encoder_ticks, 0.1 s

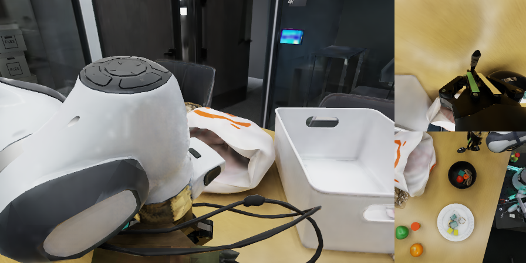R joints -2 -27 -32 -161 -4 151 -46, 366 -182 73, 27 8 -96, -28 96 0, 9. Camera 109 -335 447, 82 34 -45, 37 -93 -3
2026,1737,1681,212,1998,3762,1524,9

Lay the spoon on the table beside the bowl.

2095,1782,1608,180,2053,3873,1453,0
